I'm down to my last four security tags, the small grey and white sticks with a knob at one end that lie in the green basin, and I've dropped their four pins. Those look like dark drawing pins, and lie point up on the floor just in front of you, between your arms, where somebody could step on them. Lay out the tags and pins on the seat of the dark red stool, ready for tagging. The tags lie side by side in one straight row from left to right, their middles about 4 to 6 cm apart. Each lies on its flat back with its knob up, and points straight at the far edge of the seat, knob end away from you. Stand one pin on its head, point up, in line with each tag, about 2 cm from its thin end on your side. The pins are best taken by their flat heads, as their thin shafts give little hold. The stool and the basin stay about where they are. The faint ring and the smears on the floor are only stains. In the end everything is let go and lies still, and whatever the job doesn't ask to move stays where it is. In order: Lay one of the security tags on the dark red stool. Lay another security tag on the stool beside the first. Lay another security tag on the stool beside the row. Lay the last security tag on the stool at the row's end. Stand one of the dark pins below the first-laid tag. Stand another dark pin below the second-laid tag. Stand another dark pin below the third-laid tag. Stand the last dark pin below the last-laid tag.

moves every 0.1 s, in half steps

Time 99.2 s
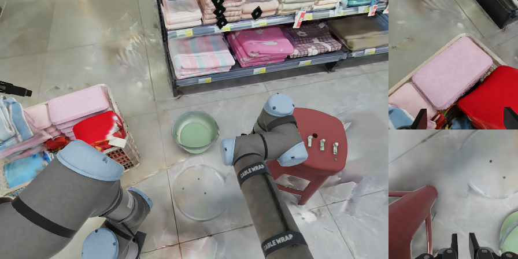C561 R558701336499600500405499530017 L350645369514588546596499472087

R340632463
R310658433
R303670404
R343638415
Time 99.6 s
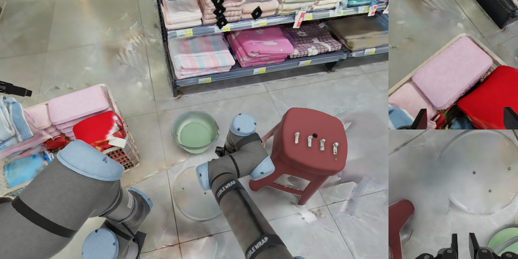C561 R536720329499600500405499530017 L350645369514588546596499472087

R351638397
R378620397
R403598409
R435568433
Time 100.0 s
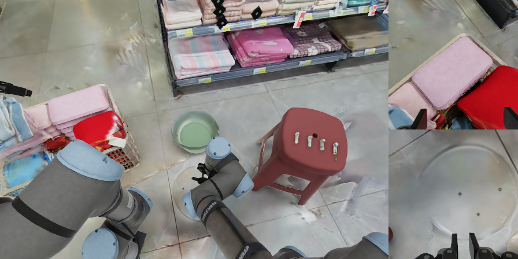C561 R520734318499600500405499530017 L350645369514588546596499472087

R463542457
R482524477
R493512487
R499508494
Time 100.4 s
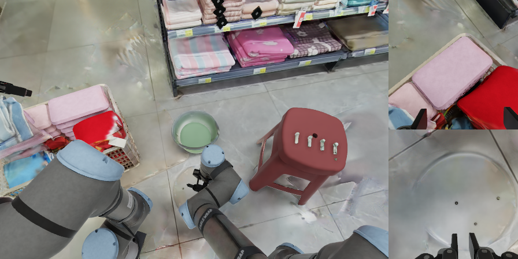C561 R516738314499600500405499530017 L350645369514588546596499472087

R499504496
hold
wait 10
R499508502
R494532510
